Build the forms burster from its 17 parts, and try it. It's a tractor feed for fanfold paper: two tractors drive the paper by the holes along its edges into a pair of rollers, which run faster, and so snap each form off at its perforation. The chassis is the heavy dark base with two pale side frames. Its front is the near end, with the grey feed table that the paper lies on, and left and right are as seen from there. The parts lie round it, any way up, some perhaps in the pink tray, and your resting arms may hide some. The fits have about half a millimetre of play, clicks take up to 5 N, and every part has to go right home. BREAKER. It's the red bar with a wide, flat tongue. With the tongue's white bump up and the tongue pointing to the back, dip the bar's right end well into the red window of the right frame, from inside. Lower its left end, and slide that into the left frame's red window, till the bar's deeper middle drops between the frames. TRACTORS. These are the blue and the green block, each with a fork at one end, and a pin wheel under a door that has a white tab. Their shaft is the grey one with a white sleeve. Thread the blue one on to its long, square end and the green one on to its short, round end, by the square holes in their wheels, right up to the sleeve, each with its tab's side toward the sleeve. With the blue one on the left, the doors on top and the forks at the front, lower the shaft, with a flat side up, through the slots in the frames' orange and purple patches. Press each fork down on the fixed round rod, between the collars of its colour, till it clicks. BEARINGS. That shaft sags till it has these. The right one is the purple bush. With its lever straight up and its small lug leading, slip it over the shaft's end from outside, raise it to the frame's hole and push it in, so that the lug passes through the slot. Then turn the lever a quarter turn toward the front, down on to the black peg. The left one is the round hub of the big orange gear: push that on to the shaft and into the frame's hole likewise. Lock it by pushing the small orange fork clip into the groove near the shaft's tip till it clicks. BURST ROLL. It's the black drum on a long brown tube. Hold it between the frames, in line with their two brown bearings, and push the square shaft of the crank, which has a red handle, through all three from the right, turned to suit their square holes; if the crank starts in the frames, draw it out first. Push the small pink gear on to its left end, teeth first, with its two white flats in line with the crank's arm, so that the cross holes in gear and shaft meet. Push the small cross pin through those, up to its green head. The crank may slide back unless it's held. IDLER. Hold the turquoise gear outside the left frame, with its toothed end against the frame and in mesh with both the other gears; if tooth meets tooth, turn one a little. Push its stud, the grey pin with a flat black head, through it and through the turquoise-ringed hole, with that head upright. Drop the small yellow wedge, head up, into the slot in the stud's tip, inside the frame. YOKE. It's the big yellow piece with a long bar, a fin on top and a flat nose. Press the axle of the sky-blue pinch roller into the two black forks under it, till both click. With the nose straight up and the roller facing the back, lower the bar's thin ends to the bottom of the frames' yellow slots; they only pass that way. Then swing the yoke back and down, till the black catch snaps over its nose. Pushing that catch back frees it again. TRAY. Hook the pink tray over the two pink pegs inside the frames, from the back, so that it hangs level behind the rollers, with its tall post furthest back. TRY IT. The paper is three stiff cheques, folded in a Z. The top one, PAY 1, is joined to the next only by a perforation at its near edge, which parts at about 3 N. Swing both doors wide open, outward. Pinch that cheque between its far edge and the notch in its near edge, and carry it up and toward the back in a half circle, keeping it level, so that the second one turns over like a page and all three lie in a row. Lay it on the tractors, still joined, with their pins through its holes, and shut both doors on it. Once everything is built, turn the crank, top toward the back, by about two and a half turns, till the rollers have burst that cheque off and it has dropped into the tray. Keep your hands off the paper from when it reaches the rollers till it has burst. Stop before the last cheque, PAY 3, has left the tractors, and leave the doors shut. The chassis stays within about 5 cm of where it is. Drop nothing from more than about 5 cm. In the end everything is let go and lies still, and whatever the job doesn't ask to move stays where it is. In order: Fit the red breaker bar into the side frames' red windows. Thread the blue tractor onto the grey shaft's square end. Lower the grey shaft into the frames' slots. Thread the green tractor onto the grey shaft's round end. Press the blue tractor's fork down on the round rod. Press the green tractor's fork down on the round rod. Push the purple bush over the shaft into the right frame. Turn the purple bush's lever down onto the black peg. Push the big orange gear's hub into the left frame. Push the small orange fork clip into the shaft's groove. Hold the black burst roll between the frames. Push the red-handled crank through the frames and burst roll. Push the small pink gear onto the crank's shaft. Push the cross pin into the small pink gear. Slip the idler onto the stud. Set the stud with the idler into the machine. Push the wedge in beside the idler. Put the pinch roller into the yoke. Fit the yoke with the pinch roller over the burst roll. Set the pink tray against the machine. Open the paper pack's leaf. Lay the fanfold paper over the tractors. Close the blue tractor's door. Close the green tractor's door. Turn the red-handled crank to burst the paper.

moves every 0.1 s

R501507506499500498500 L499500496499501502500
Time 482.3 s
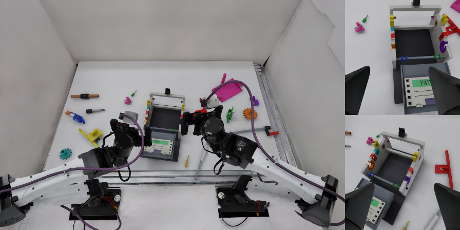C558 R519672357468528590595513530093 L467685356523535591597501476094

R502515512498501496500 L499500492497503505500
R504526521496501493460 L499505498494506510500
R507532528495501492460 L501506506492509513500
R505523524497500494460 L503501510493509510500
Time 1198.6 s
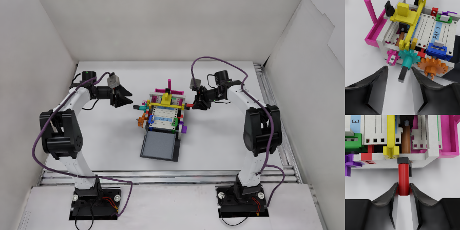C558 R523708394420557517517494598015 L456694395593531519518507402038

R500501502496499500490
R500501502496499500490
R500501501496499500490
R500502498496499500490
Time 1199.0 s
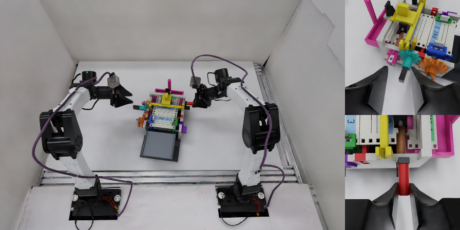C558 R523708396420558517517495598015 L456694395593531519518507402038

R499501496497499500490
R499501496
R499501496
R499501496
R499501496
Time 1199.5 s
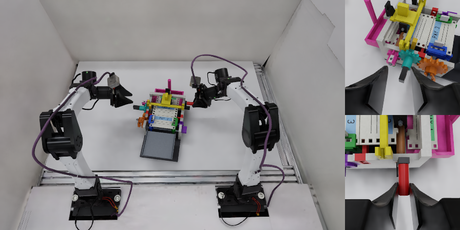C558 R523708396420558516517496598015 L456694395593531519518507402038

R499501496
R499501496
R499501496
R499501496
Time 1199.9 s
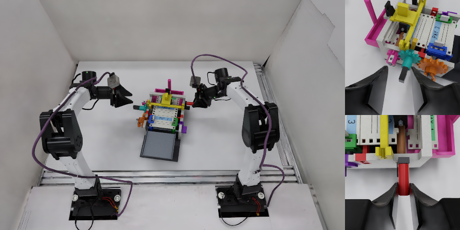C558 R523708396420558516517497598015 L456694395593531519518507402038

R500501497
R500501497
R500501497
R500501498
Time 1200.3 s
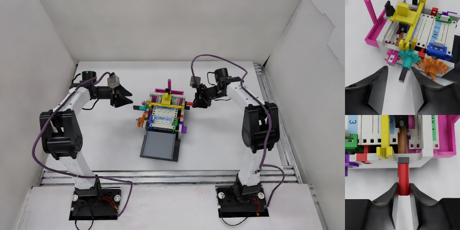C558 R523708396420558515517497599015 L456694395593531519518507402038

R500501498
hold
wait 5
R501501500500500500524
R501500502500500500524
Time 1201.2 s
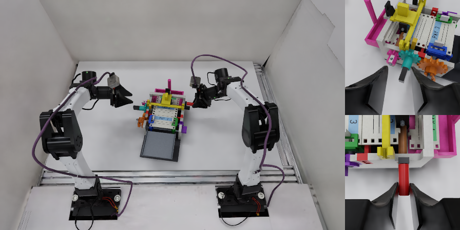C558 R523707396419557515516497599026 L456694395593531519518507402038

R501500501500500500521
R502502502
R504505502499502497500
R504505502499502497500
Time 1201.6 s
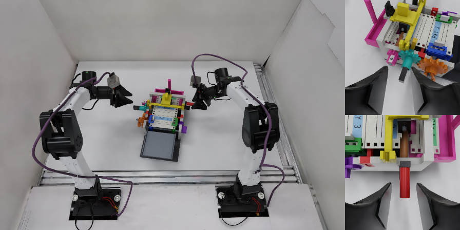C558 R522706396418555514515497599038 L456694395593531519518507402038

R509503501499502497500
R514499501499502497500
R518497500499502497500
R521494500499503497500
R522491498499502497500
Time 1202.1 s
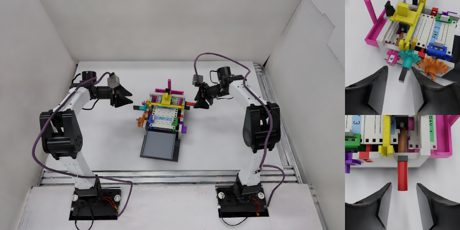C558 R525705396418556515515497599038 L456694395593531519518507402038

R521488496499502498500
R522482495
R523480494
R523476493
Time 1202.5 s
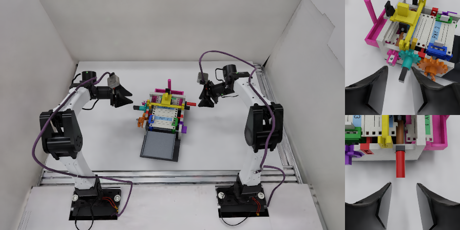C558 R530701396419557515516497599038 L456694395593531519518507402038

R522473492
R516480491
R510486490
R506493490
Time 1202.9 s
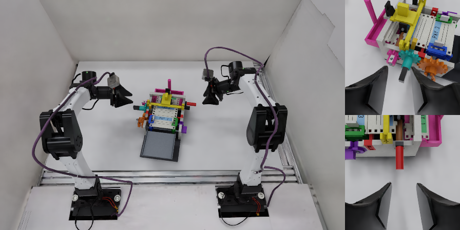C558 R534697396419557515516496599038 L456694395593531519518507402038

R504495492
R504495495
R504495495
R504495496
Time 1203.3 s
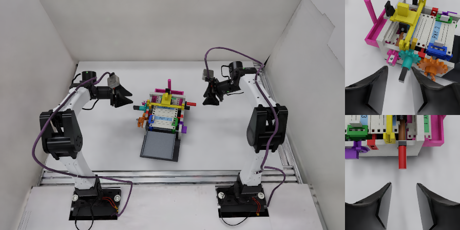C558 R534696395419557515516497599038 L456694395593531519518507402038

R503497498
R503500499
R502504500
R501504500
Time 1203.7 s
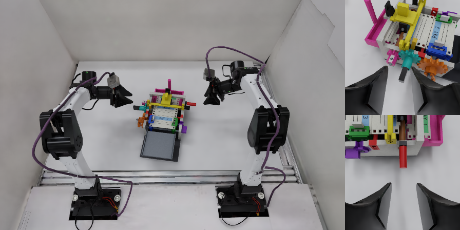C558 R535694394419557516517497599038 L456694395593531519518507402038

R501504500
R500504500
R500504500
R500504500
R500504500
R500504500
R500504500
R500504500
R500503500
R500503501
R500502501
R500502501
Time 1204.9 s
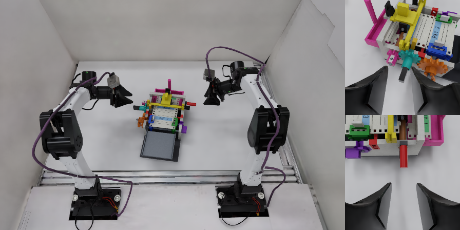C558 R535695394419557515517497599038 L456694395593531519518507402038

R500502501
R500502501
R500502501
hold
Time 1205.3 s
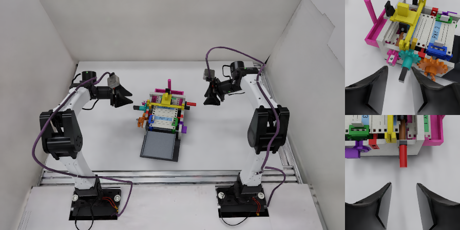C558 R535695394419557516517497599038 L456694395593531519518507402038

hold
hold
hold
hold
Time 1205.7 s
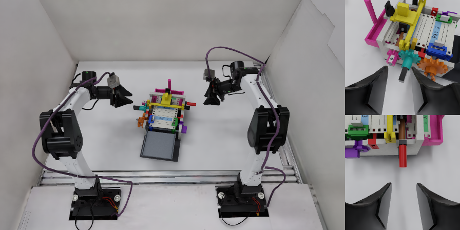C558 R535695394419557516517496599038 L456694395593531519518507402038

done
